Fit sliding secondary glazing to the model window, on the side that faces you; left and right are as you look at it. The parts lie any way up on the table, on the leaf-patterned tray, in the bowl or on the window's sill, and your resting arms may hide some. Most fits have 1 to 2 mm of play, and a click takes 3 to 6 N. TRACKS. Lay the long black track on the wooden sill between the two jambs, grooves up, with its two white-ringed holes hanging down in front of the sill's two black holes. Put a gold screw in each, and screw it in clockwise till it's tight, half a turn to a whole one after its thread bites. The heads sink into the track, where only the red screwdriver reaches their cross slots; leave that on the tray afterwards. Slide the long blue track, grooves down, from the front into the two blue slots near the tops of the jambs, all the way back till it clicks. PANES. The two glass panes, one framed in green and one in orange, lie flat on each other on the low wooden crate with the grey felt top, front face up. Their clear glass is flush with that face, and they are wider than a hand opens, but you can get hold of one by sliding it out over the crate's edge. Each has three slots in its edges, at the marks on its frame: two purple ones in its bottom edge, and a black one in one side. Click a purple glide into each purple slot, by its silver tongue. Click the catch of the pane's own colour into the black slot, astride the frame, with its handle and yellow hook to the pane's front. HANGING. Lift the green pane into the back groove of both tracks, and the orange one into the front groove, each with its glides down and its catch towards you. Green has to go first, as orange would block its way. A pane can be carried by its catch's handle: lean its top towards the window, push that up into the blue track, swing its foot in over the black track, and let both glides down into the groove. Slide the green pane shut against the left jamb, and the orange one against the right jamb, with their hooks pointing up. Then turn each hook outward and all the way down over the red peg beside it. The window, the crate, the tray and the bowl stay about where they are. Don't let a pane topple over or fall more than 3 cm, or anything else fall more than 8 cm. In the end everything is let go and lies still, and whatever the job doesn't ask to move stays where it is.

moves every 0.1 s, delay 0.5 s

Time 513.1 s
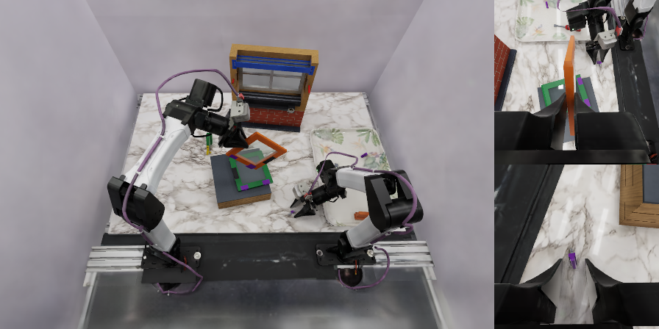C560 R544734332418550474470499595026 L503668365589545496499495400010

hold
hold
hold
hold
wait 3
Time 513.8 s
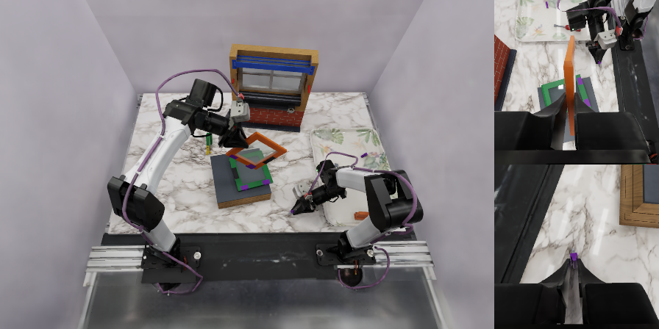C560 R544734332418550474469499595009 L503668365589545496499495400010

hold
hold
R499500502
hold
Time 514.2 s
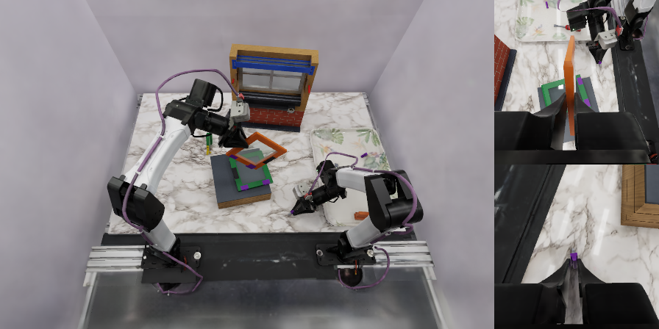C560 R544734331418550473469500595009 L503668365589545496499495400010

hold
hold
R500485501 L504500502496495496491
R501470500 L508500504491491493491
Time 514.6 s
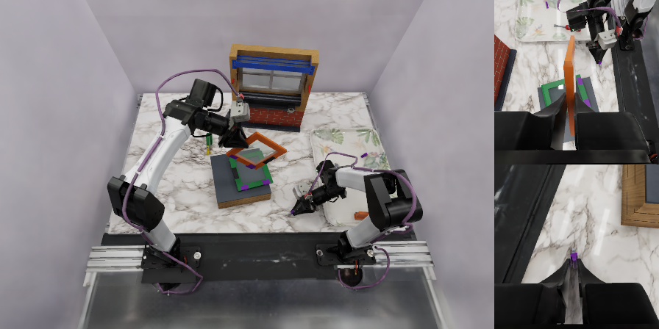C560 R544734332418550473469500595009 L503668365589545496499495400010

R501469500500501500492 L509501503490490493491
R503461495496507501492 L512502505486488491491
R505459488490512501492 L515503508484487489491
R507459486484518502492 L517504509482484487491
R507459487482521503492 L518502510481483486491
R506464487480522504492 L519498512482482485491
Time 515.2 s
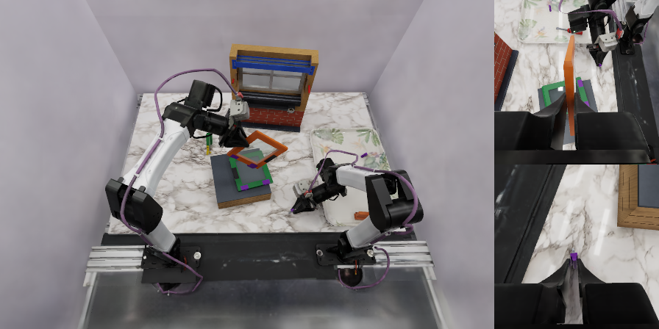C560 R544731333418550473469500595009 L504667365591543499503492400010

R506466486479523504492 L519496515482480485491
R505467486479523504492 L518496518483479485491
R505467486479523504492 L517497519482477486491
R505468486478523504492 L516497520482476486491
